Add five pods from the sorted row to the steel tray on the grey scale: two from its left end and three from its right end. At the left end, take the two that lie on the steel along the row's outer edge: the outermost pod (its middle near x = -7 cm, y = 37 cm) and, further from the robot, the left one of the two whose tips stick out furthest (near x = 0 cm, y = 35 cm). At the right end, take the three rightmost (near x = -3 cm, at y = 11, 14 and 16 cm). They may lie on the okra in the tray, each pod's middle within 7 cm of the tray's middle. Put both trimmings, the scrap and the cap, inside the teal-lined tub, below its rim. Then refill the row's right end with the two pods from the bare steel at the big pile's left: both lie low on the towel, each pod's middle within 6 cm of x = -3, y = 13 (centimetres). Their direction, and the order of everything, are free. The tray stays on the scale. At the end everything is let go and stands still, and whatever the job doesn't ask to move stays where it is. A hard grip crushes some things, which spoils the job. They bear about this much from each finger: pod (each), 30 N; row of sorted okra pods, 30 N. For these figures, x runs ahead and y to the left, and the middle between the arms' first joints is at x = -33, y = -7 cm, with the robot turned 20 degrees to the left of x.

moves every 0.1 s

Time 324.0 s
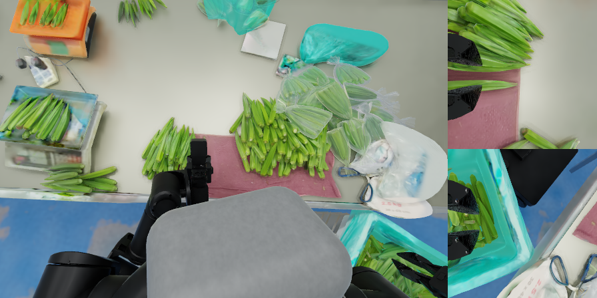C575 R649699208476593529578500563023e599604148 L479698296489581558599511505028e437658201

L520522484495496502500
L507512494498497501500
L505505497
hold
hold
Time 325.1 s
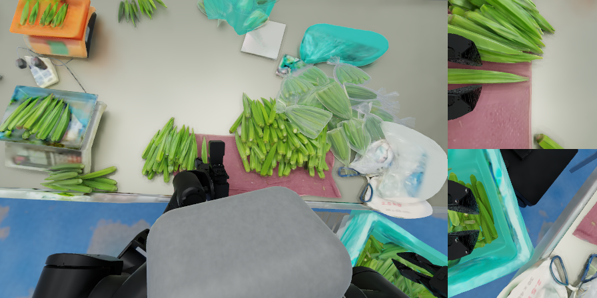C575 R649699208476593529578500563023e599604148 L481709298474580554596525509028e445659205

L499511509500500504500
L498507506
L500505503
L499502503500500500485
L499501502500500500485
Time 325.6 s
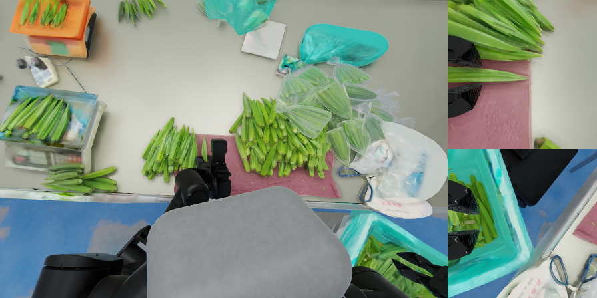C575 R649699208476593529578500563023e599604148 L481712300472580554596528509023e445659207

L500500501500500500488
L500500501500500500492
L500500501500500500492
L500500501500500500492
hold
L502494500499502497490
L503489501499503494490
L499475506501505492490
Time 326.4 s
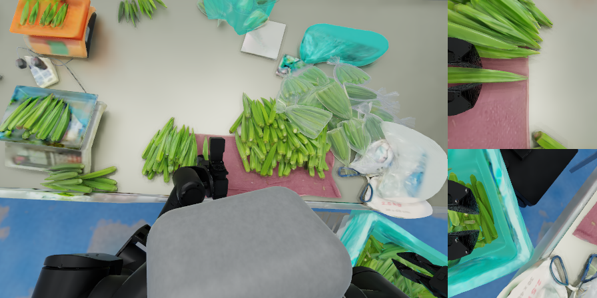C575 R649699208476593529578500563023e599604148 L482708300479582553597522504021e444659208

L495466508501506490490
L481458512504506491490
L468455514507505493490
L454459514508505496490e449492505
L446464512507505498490e436486505
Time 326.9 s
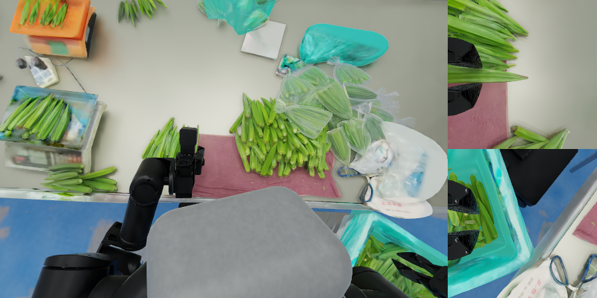C575 R649699208476593529578500563023e599604148 L471689305499580560599507492021e429656209

L437468512507505501490
L435470511506505502490
L432475509505504503490e432463489
L430476509506504504490e433454482
L428479507504504506490
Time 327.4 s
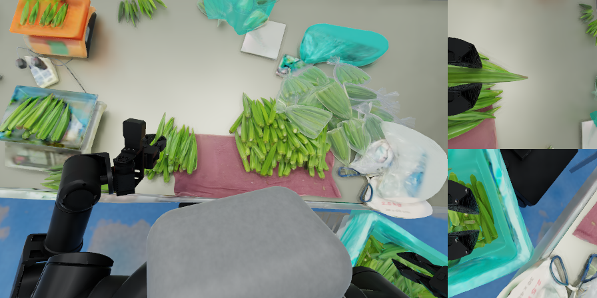C575 R649699208476593529578500563023e599604148 L440676311506574567598509482021e398641205

L429481507503504505490
L428483508502503505490e466457478
L428484507501502505490e471457480
L428486508500503506490
L429488507500502506490
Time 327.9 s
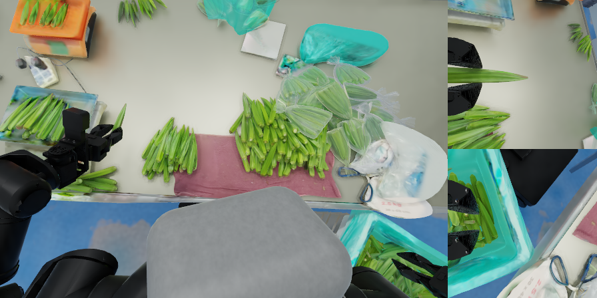C575 R649699208476593529578500563023e599604148 L405668316506572569595516475021e382621197

L429490508499502505490
L430492508497502505490
L429494509497501506490
L431496509497501506490
L432500508497501506490
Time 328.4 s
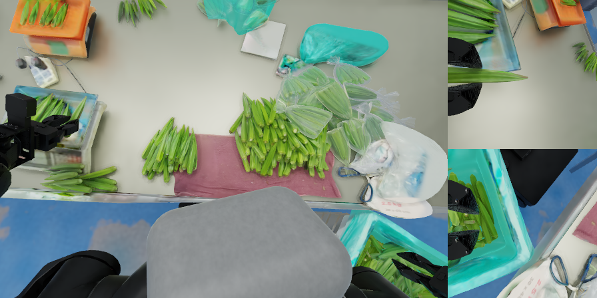C575 R649699208476593529578500563023e599604148 L370664321502575566592524470021e376606199

L433502510497501506490
L436506509497501505490
L439509509497501505490
L447516507496501504490
L454520507496501504490
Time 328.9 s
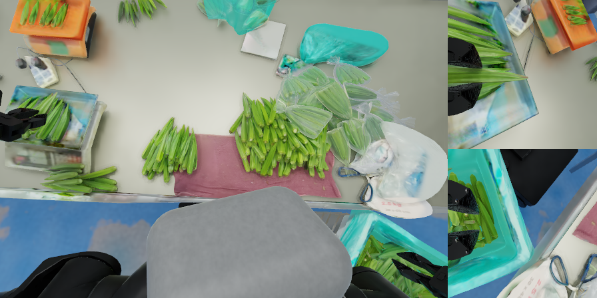C575 R649699208476593529578500563023e599604148 L341668328498578563589530466021e372598209

L469521504498500503490e498492522
L481522501e499496516
L492519500
L495513500
L498507500499501500514
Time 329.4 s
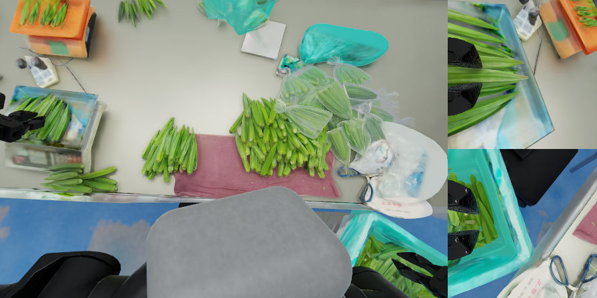C575 R649699208476593529578500563023e599604148 L334676329497578562589531466022e372594216

L499503500499501500510
L500500501500500500507
hold
hold
hold
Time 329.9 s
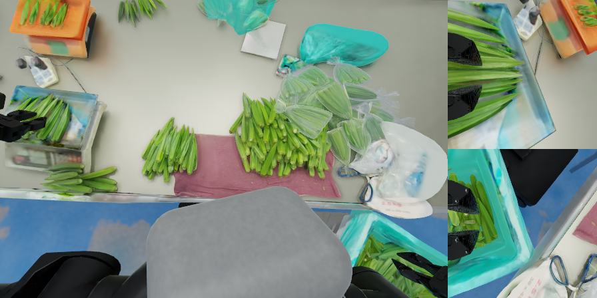C575 R649699208476593529578500563023e599604148 L333677329497579562589531466029e372594217

hold
L501494498
L501488495
L517480493499500497500
L533476490497500495500
L549477491497501492500
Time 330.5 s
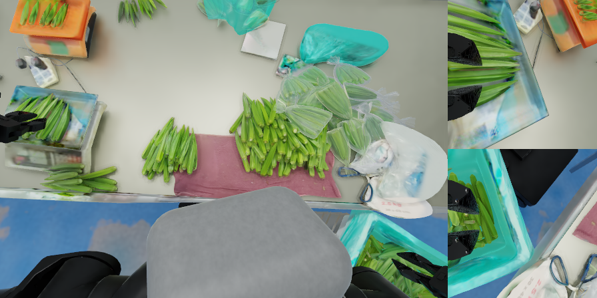C575 R649699208476593529578500563023e599604148 L342670324501582558590524465029e372598211

L558483489496502490500
L562497485494502490500
L562506482494502490500
L561516479494502489500
L559520479494501489500
